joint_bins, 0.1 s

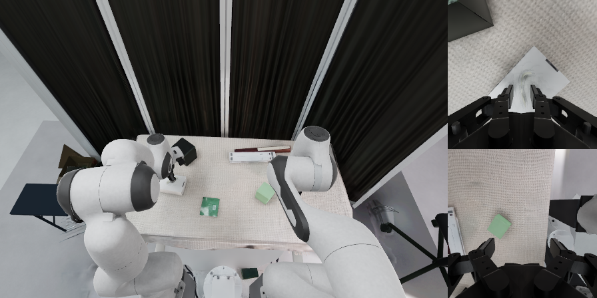R joints 0 -40 1 -153 1 112 45, 328 -242 310, -2 -1 -100, -100 -2 2, 85. L joints 9 11 -5 -144 2 155 13, 465 287 73, 0 0 -100, -81 -58 0, 28. Camera -83 -2 1145, 57 2 -82, 5 -100 1

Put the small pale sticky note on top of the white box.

128 128 128 128 128 128 128 255 128 118 128 129 126 117 129 84
